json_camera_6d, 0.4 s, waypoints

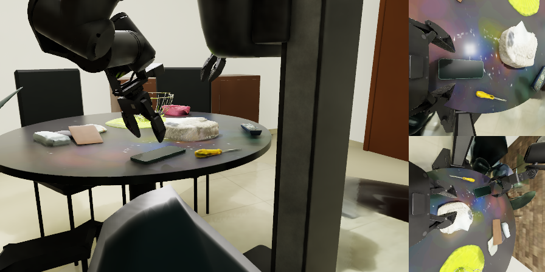R 9 -210 1195, -44 89 -10, -53 -17 83, 45. L -164 17 985, 24 82 51, 78 15 -61, 92. Camera 296, 0 -97 -23
{"right": {"position": [0.009, -0.210, 1.195], "rotation": [-0.721, -0.420, -0.552, -0.533, -0.173, 0.828], "gripper": 0.045}, "left": {"position": [-0.164, 0.017, 0.985], "rotation": [0.577, -0.546, 0.608, 0.781, 0.149, -0.607], "gripper": 0.092}}

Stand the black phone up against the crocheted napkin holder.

{"right": {"position": [0.009, -0.210, 1.196], "rotation": [-0.721, -0.419, -0.552, -0.533, -0.173, 0.828], "gripper": 0.045}, "left": {"position": [-0.156, 0.064, 0.999], "rotation": [0.578, -0.544, 0.608, 0.778, 0.142, -0.612], "gripper": 0.092}}
